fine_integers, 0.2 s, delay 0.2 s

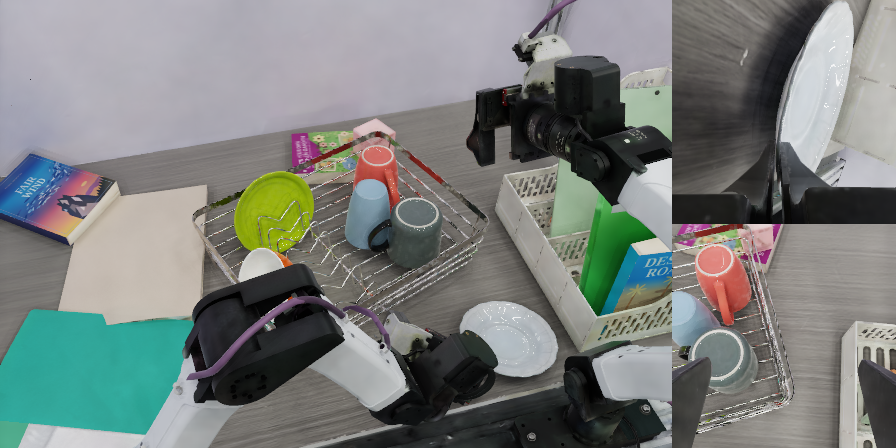R 323 -266 299, 92 9 -37, 10 -100 0, 92. L 129 -195 29, 64 -55 -54, 32 -45 83, 2. Camera -348 148 890, 67 -17 -72, -24 -97 0
32257,-26587,29917,-25534,-1219,-17313,9216,12940,-19464,2878,20560,7838,5711,199

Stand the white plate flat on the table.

32257,-26588,29918,-25523,-1214,-17329,9216,12975,-19432,2871,20551,7852,5740,1966
